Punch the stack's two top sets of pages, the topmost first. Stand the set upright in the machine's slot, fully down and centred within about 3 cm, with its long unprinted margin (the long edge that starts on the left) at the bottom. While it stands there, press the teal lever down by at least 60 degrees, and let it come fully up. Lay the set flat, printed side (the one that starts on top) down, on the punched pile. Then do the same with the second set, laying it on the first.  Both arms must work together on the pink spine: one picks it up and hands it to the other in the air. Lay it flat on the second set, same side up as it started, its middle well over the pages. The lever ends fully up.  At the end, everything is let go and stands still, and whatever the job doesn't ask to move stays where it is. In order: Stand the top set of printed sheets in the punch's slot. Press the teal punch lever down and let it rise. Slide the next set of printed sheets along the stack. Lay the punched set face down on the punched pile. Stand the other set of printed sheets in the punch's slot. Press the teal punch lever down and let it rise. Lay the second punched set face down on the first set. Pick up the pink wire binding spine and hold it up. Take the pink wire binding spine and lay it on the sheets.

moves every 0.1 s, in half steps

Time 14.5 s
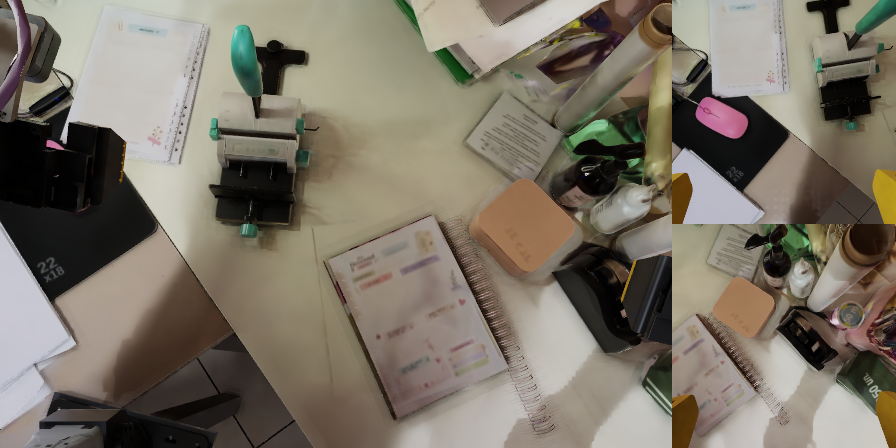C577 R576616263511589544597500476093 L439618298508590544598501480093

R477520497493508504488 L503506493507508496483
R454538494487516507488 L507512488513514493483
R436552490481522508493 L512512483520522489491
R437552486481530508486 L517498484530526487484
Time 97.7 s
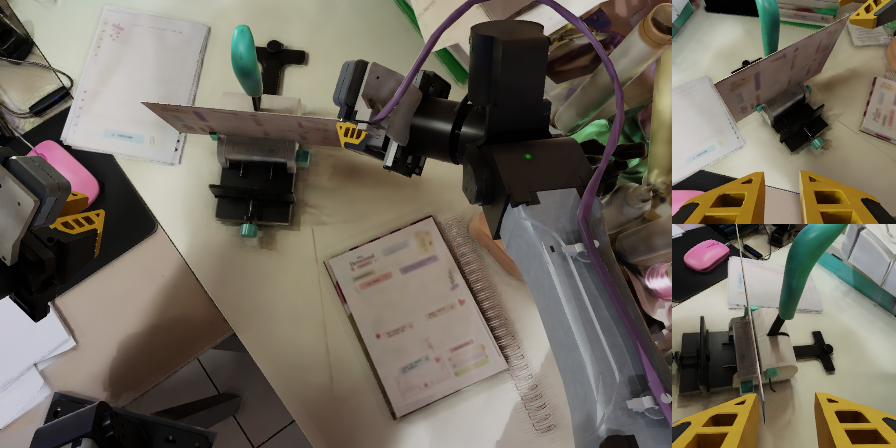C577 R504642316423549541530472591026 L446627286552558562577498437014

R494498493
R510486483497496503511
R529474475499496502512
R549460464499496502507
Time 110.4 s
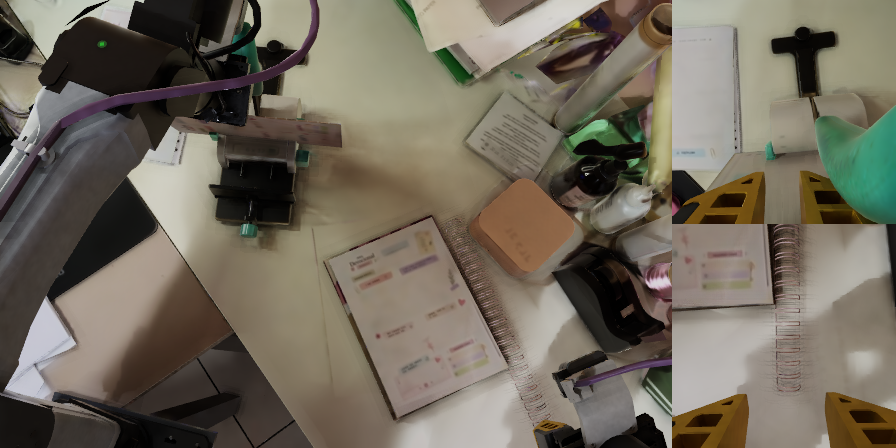C577 R564666235486593535593500536037 L467648326501589545599507485014

L542390459532504478500
L533402466522494470500
L525418474510484463500
L518442481498476457504
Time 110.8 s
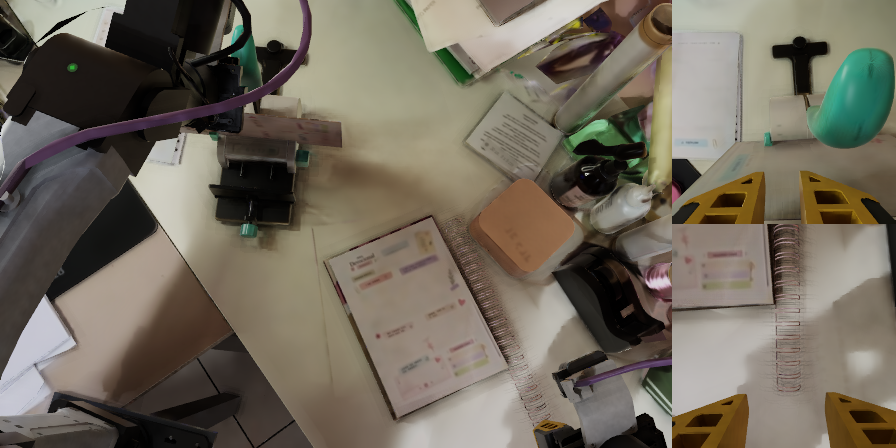C577 R564666235486593535593500536037 L466640322502588548600502491014

L520446487493474450500
L522452491490472447505
L526460490487474445500
L530466489483474446505
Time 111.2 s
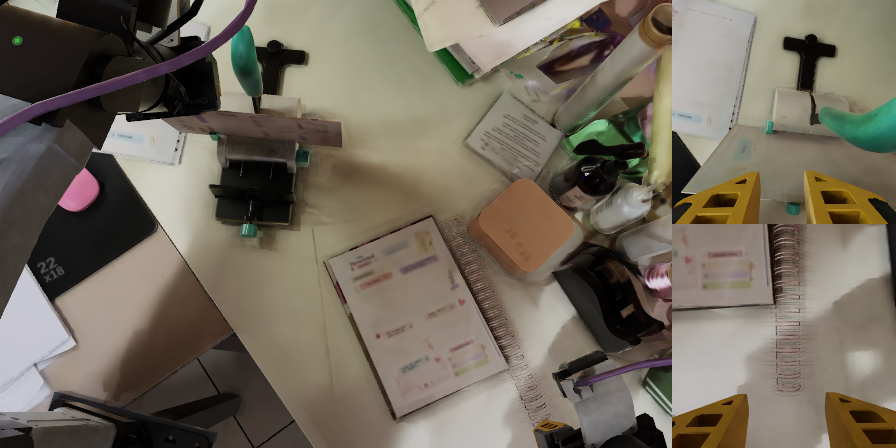C577 R564666235486593535593500536037 L461638322507591542599488510020

L532468486483476446500
L532464488483476446505
L532464486483476446500
L530462489483474446500
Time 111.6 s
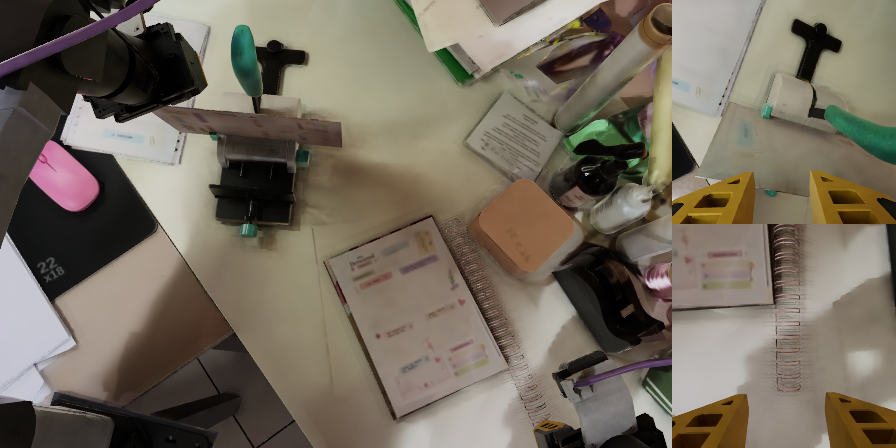C577 R564666235486593535593500536037 L457639321516593532592474530025

L530462489483474446500
L530462489484474448505
L530462489484476448505
L528462489482476449505
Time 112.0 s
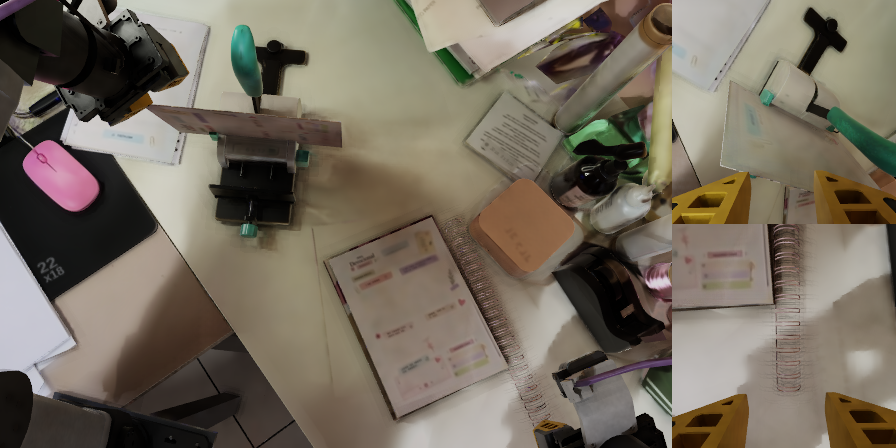C577 R564666235486593535593500536037 L454639320524594525582466547029

L526462490482476449500
L525462492482474449500
L526464490484474448500
L524464490485474446500
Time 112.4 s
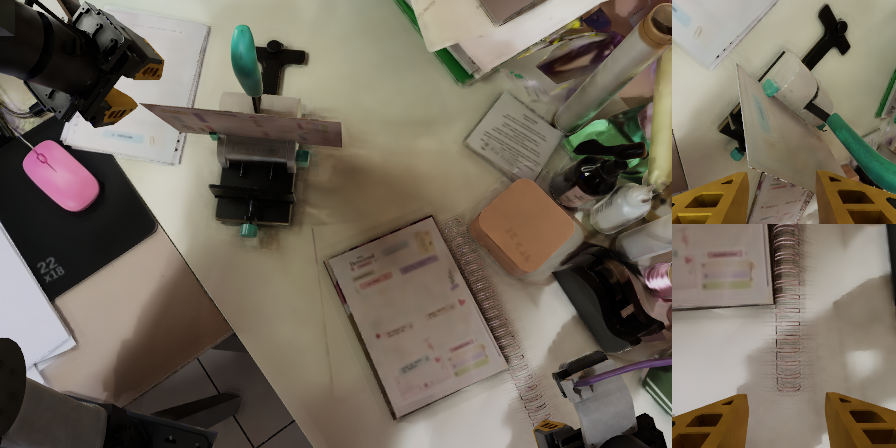C577 R564666235486593535593500536037 L449639319536591519564461566031

L524464490485474446500
L523466493486472448505
L523470495486472448505
L525472494486472448500
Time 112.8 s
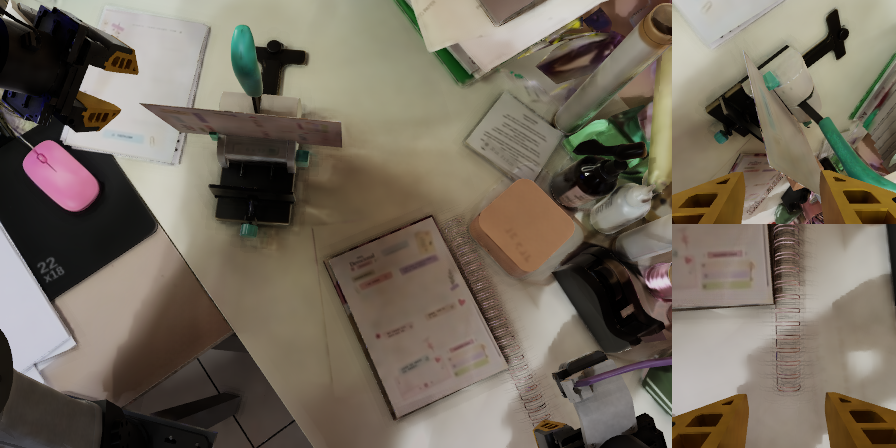C577 R564666235486593535593500536037 L444639319548586518544459580036

L523474493483472446500
L525482492481474447500
L527486492480474447500
L533490492476476448505
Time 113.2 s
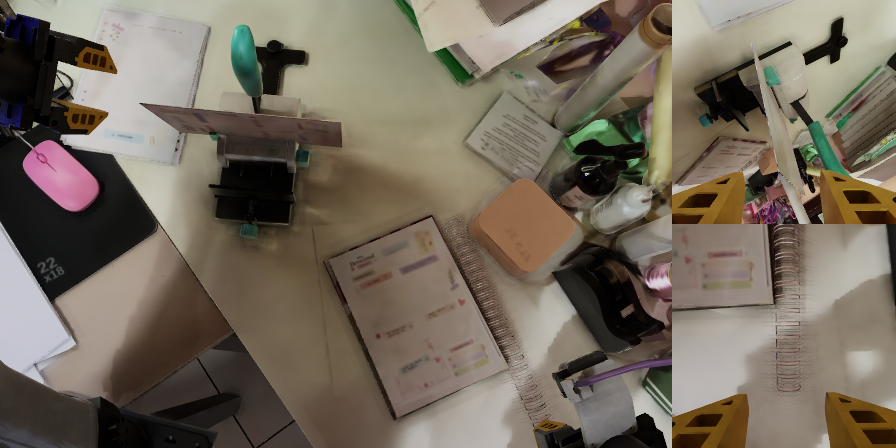C577 R564666235486593535593500536037 L440641318558579518523462590037

L536490494474476449505
L552496496474484457500
L565498495476490467500
L570496494480496474500
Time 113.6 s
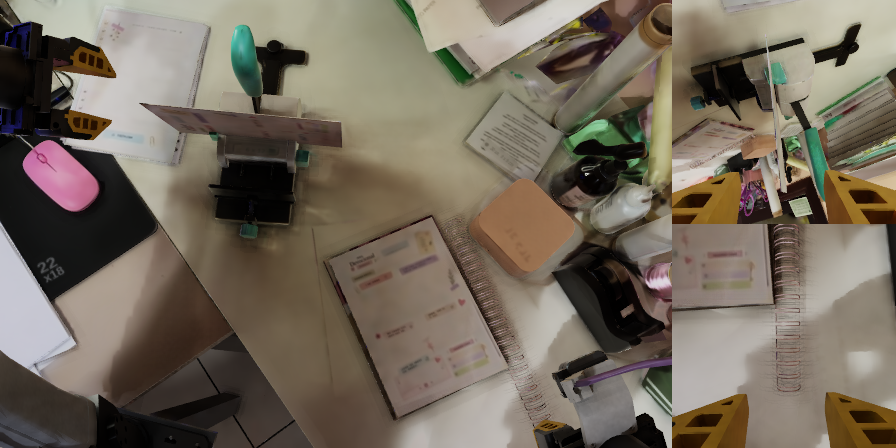C577 R564666235486593535593500536037 L440645318565575514509474596040

L564486493486498476500
L566484493489500480500
L564484493492500481500
L564486493492502483500
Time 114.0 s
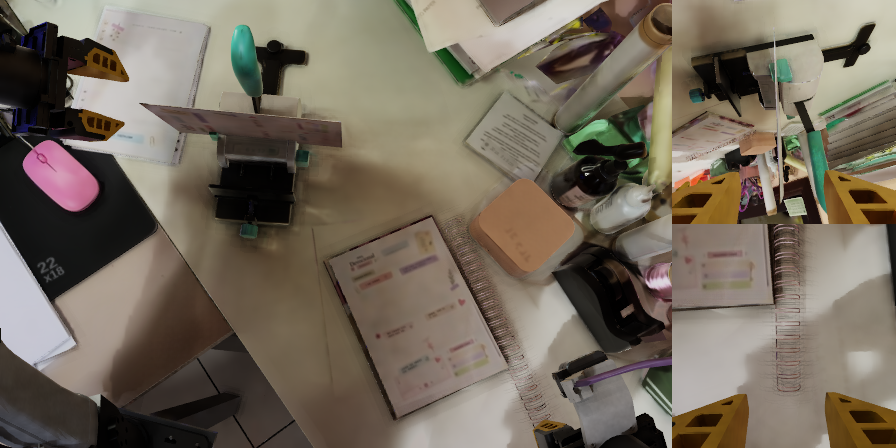C577 R564666235486593535593500536037 L443647318566575511508479598040

L563488496492502483500
L561490496492502485500
L559490497492502485500
L554486496495502487500
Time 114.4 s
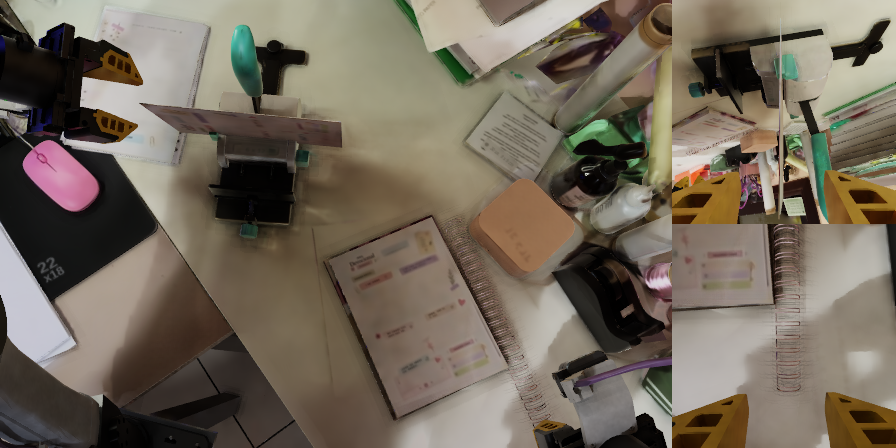C577 R564666235486593535593500536037 L446648318566575507508484598040

L549484497497502486500
L544482496499502488500
L542480496501504487500
L542478496501504487500
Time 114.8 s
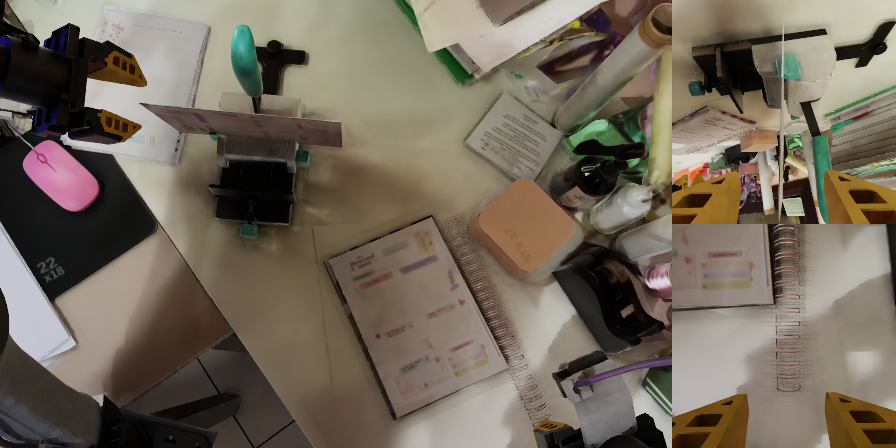C577 R564666235486593535593500536037 L447649318566574506507486599040

L542478496501504487500
L538478497501502487500
L526480498502500489500
L514482499502498491500
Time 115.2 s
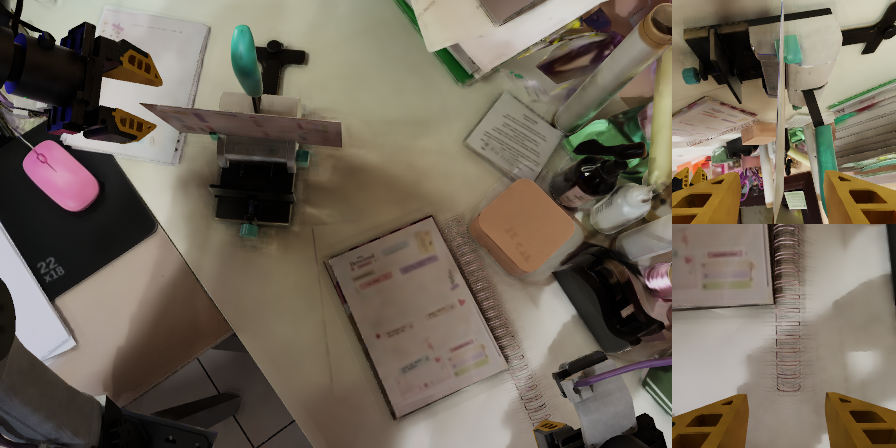C577 R564666235486593535593500536037 L451648318569572504508486599040

L506486499503498495500
L503488497
L501490498
L500492498
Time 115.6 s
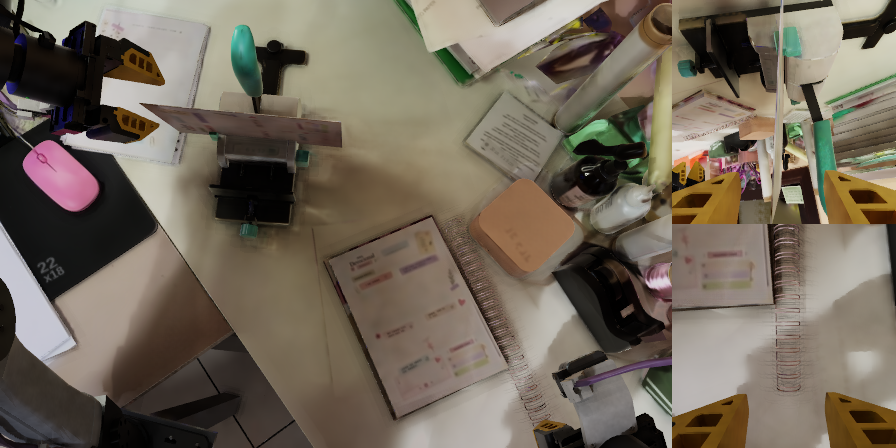C577 R564666235486593535593500536037 L452648317571571504507487599040

L498492499
L498492499
L498494500
hold
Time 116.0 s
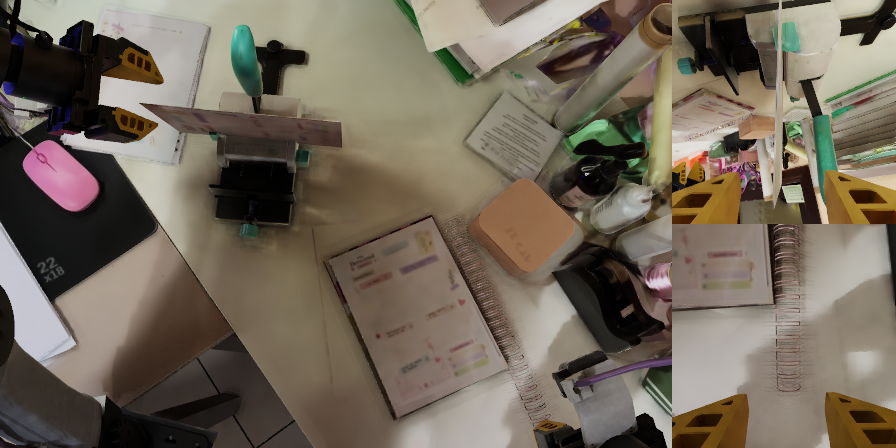C577 R564666235486593535593500536037 L452646317570571505507485599040

hold
hold
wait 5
L498502500500500500460
L498502500500500500460
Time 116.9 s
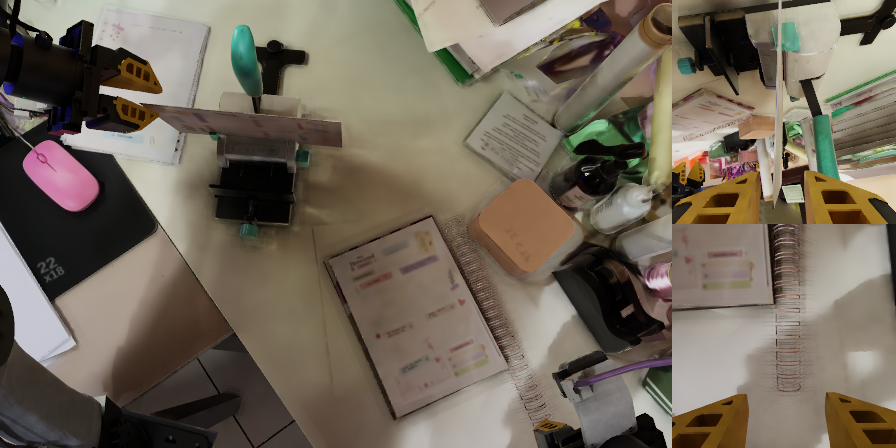C577 R564666235486593535593500536037 L452646317570571505507485599010

L500502500500500500481
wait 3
L500498500
L500494500
L499470494510502498499
L499444486519502495499
L486424464529500501499
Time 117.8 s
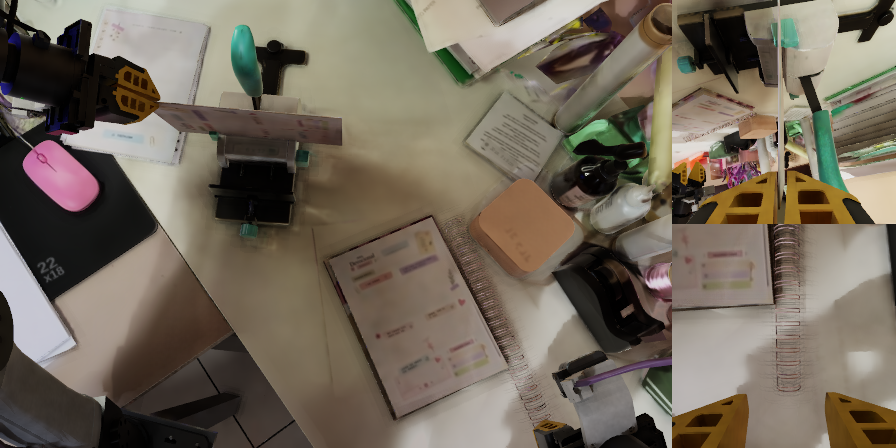C577 R564666235486593535593500536037 L452645317570571506508484598001

L473412445538496505499
L453430439535492508499
L440454444529490512499
L431480452524492513499
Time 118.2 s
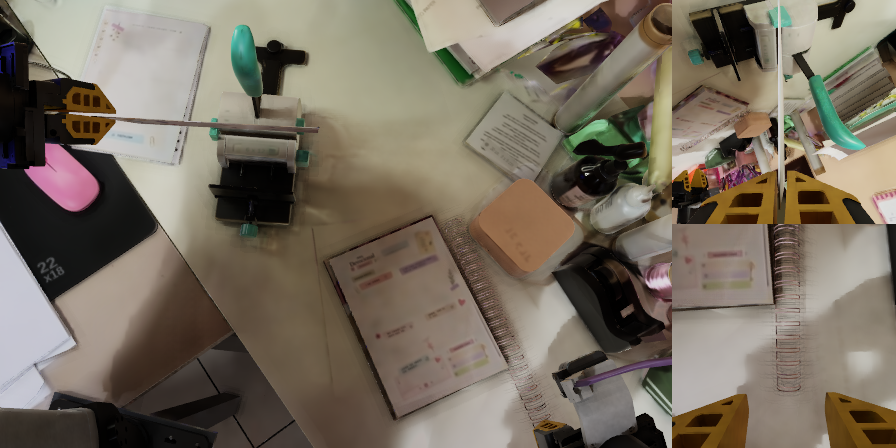C577 R564666235486593535593500536037 L445631307566571524503465594001

L448498469515496511499
L445500466514498515499
L441496458516498517499
L428494447517494521499
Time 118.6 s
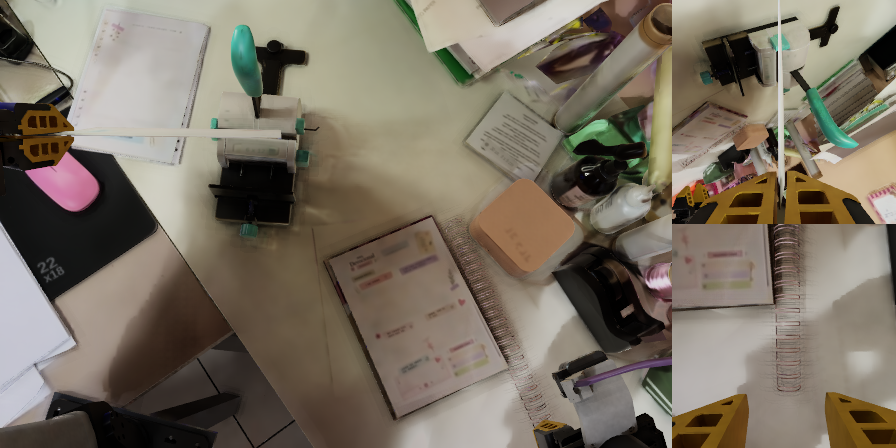C577 R564666235486593535593500536037 L435630302561571534500457590001

L444496455512496518499
L448496455513496520499
L444500453515496521499
L435502449516492523499
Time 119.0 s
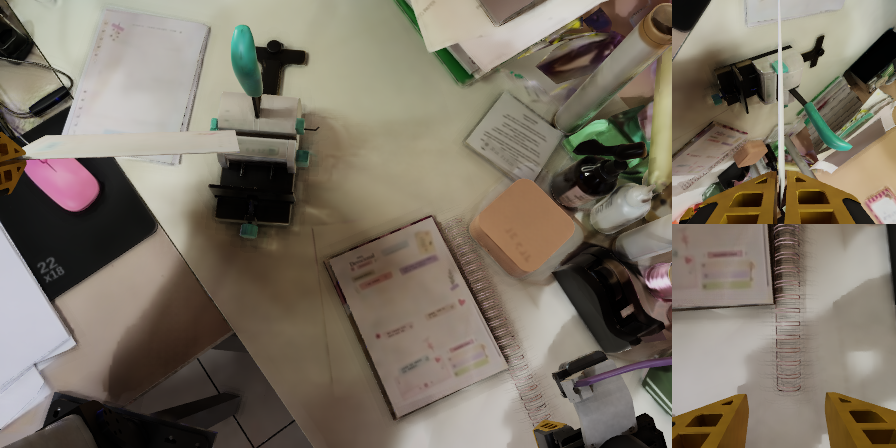C577 R564666235486593535593500536037 L425629295552573545497449586001

L443500460521488528499
L465502475526486533499
L480508501529482536499
L477506526534474539499
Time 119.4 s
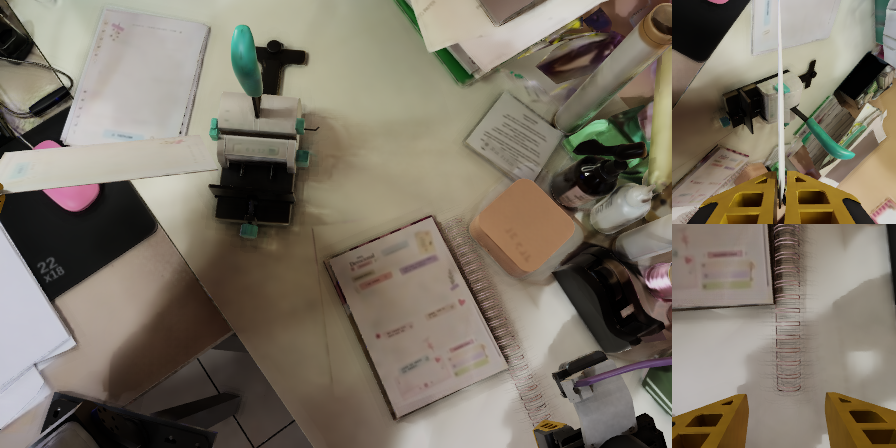C577 R564666235486593535593500536037 L422630289539573556497440580001

L471506550533466537499
L468506565533460535499
L462504577535454535499
L458500584537450537499
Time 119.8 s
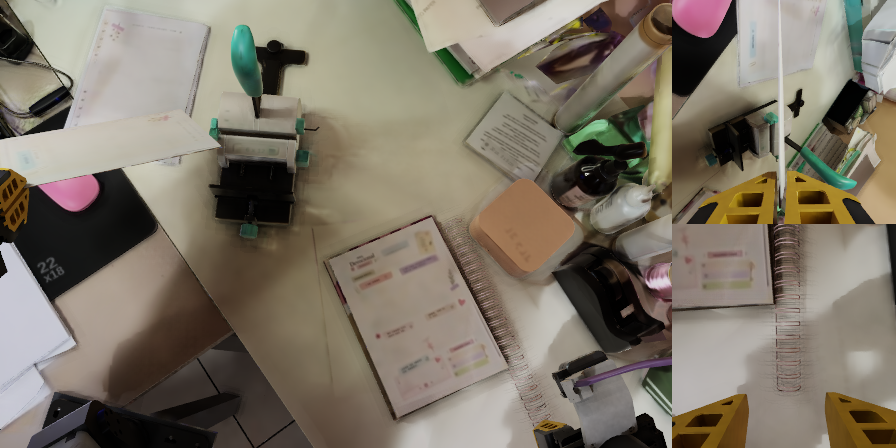C577 R564666235486593535593500536037 L424635293522571567497432573001

L455494589539444536499
L451488591541442536499
L449484592543438535499
L449480592545436537499
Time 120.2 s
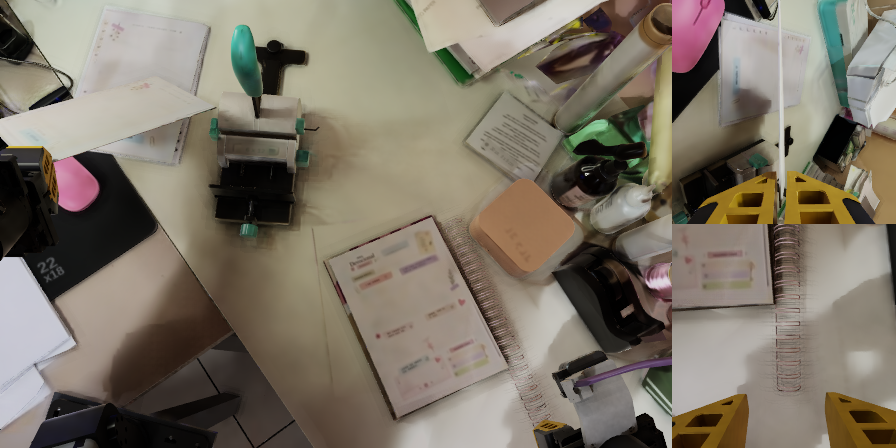C577 R564666235486593535593500536037 L425642302500566575496425566001

L451480591547434536499
L453480591549434536499
L459492588547434536499
L466496582549434536499
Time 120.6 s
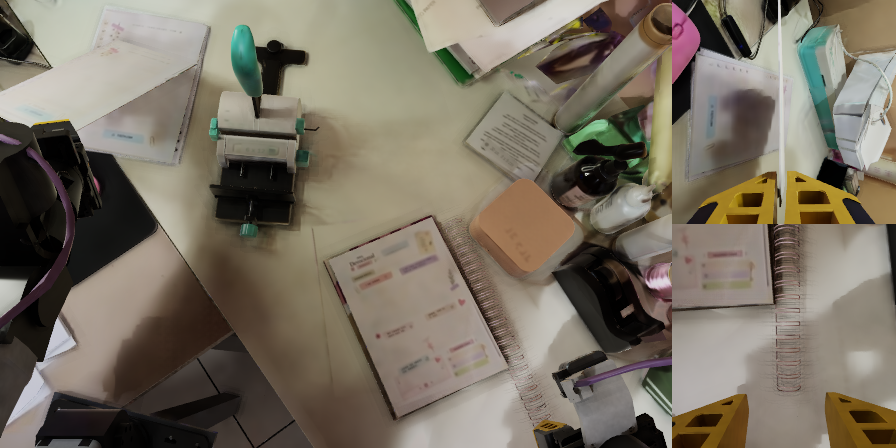C577 R564666235486593535593500536037 L425650312474556578497418558001

L484498563545444535499
L500500545542452531499
L500488529536460524499
L513490520533468519499
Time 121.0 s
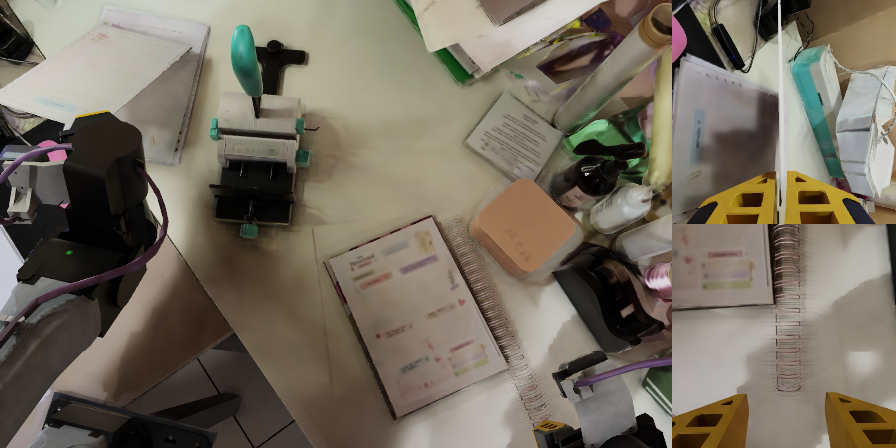C577 R564666235486593535593500536037 L429657318456545578503414551001

L517494512528474516499
L525502509522480513499
L510498506519480510499
L505494503516482509499
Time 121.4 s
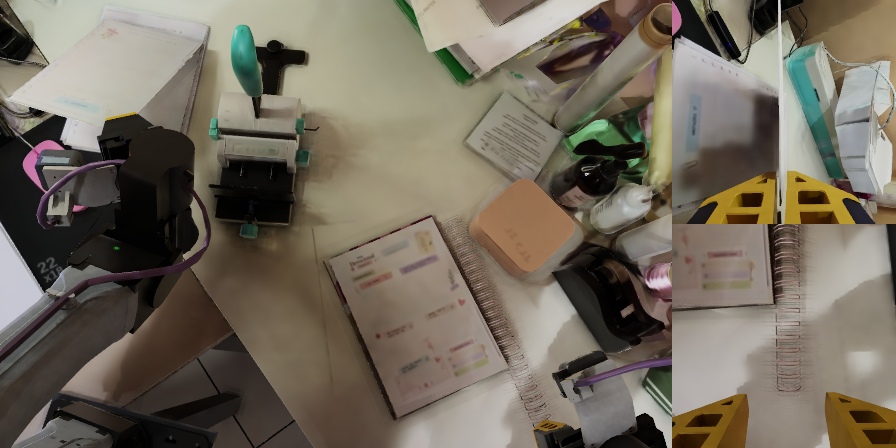C577 R564666235486593535593500536037 L434660319452539579507413548001

L504496501516484507499
L510502500512486507499
L508504500510486506499
L504502501510486506499
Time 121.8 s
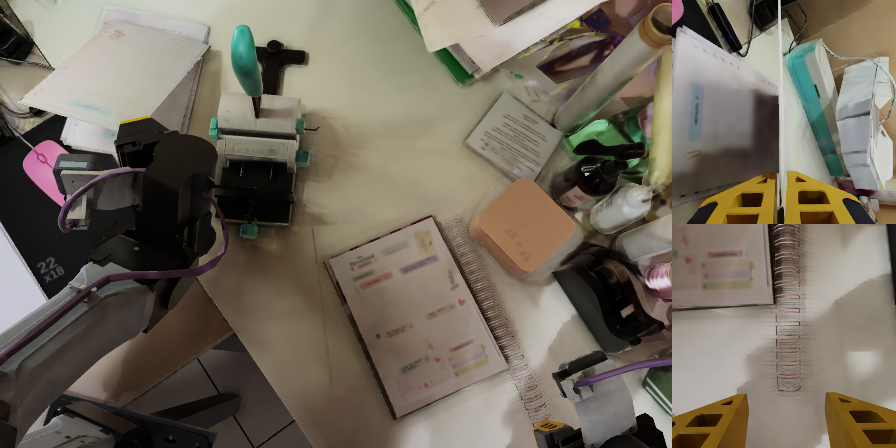C577 R564666235486593535593500536037 L438662319451538579509412547001

L502498501512488506499
L503498503512488506499
L505498503512488506499
L502500501510488506499
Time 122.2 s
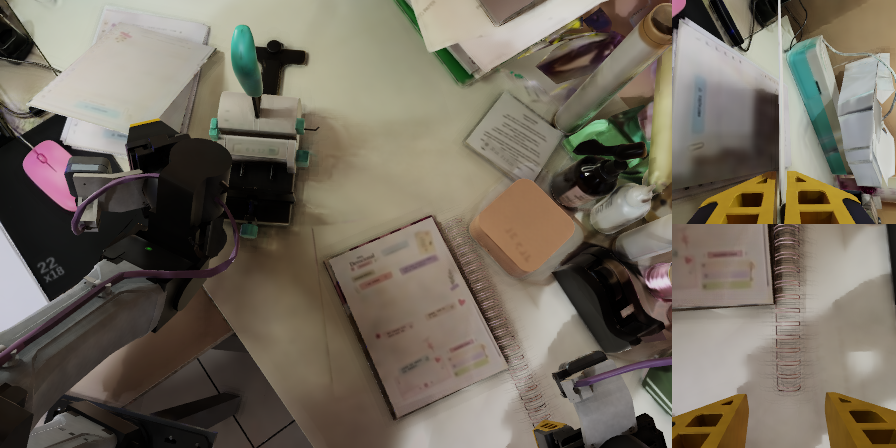C577 R564666235486593535593500536037 L440663319450536579510412547001

L499496502509488504499
L495494503509490504499
L493492504509490504499
L493492504509490504499
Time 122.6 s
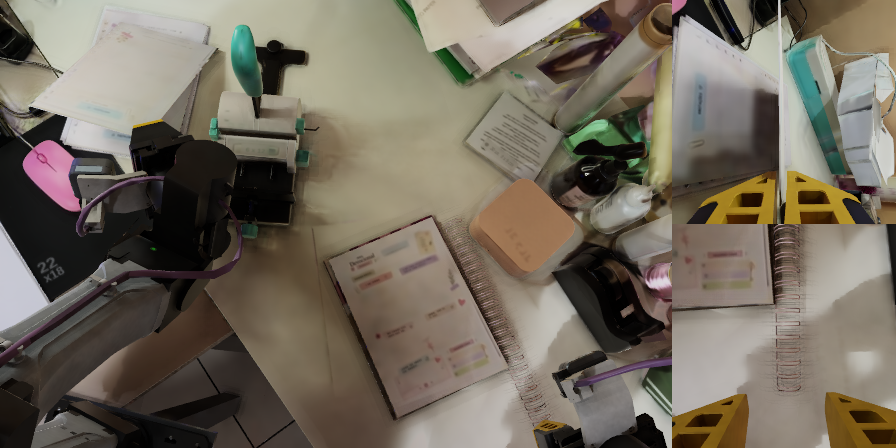C577 R564666235486593535593500536037 L440664318450536579510412546001

L492494502507490504499
L492494502507490504499
L494492501507490504499
L494490501507492503499
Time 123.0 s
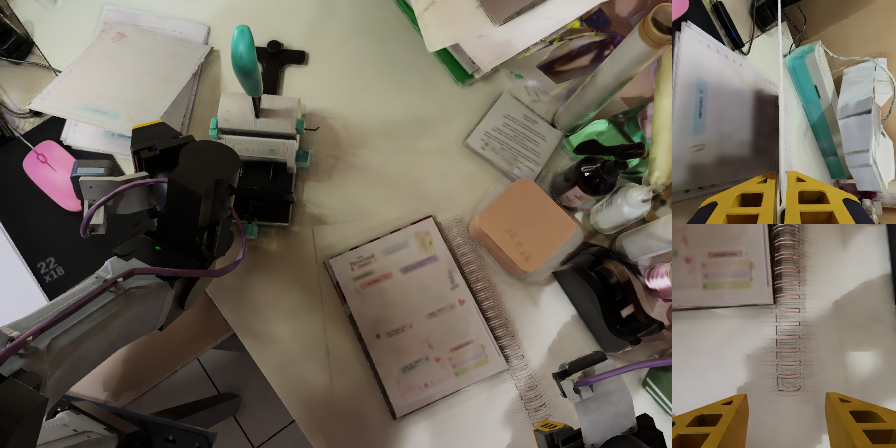C577 R564666235486593535593500536037 L440664318447534578511412546001

L497490503506494501499
L499492502
L501496504
L503498503
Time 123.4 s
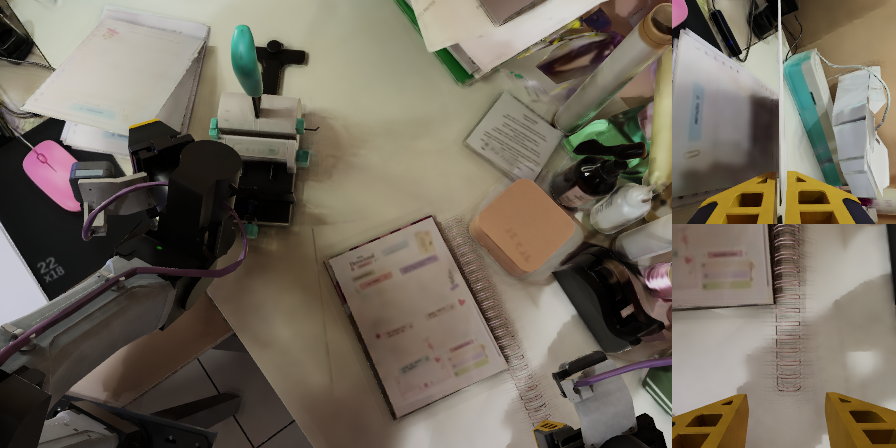C577 R564666235486593535593500536037 L439663318445532577510411544001

L503498503
L503498503
L503498503
L503498503
L503498503
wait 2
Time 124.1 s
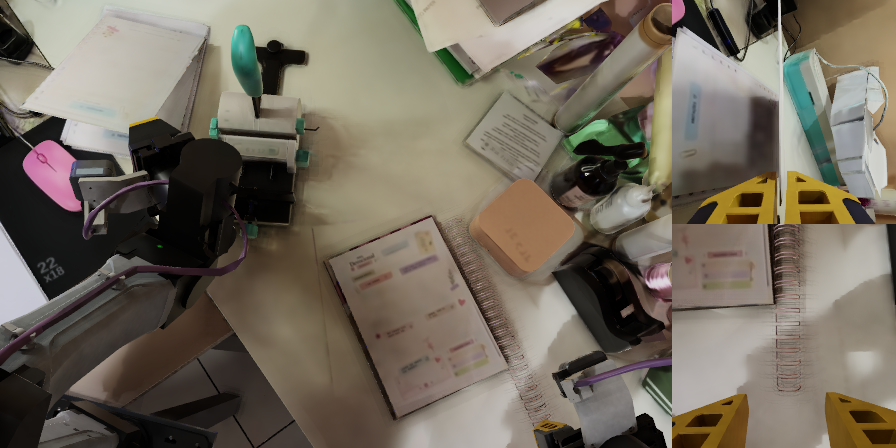C577 R564666235486593535593500536037 L439662319445531577509410543001

hold
hold
L502514501487508489514
L505528503477514479511
L506546501468520468512
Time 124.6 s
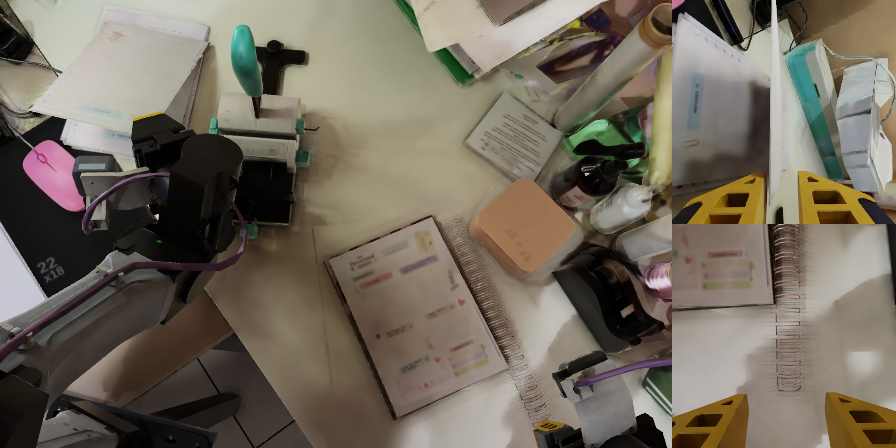C577 R564666235486593535593500536037 L440664320449538578507412547012

L503558495463522463500
L506566490460524460508
L512568489459526458506
L516564490461526456507
